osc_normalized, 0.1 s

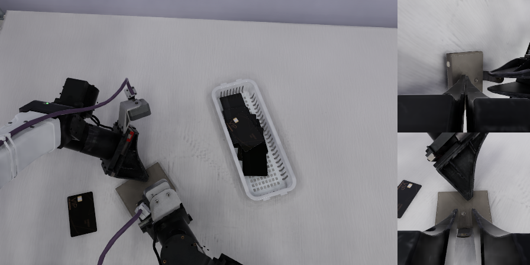R 287 99 55, 80 56 -23, 58 -82 0, 24. L 337 124 31, -6 -81 -59, -61 -44 66, 0. Camera 138 0 752, 38 2 -92, 5 -100 0

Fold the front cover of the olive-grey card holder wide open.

[-0.002, 0.000, 0.000, 0.000, 0.000, 0.000, 0.08, 0.000, 0.002, 0.001, 0.000, 0.000, 0.000, 1.00]
